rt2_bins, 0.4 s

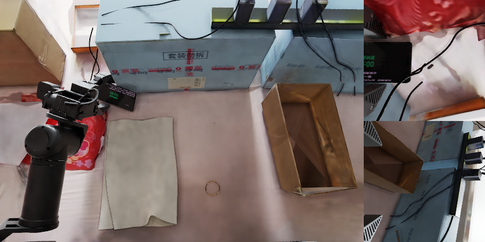R 266 -448 276, 75 31 -58, 38 -93 -1, 108. L 553 265 25, 49 -22 -84, 77 -34 54, 78. Camera 156 38 762, 36 -2 -93, -5 -100 0

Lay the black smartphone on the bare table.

0 128 128 128 128 128 128 0 128 128 128 128 127 128 133
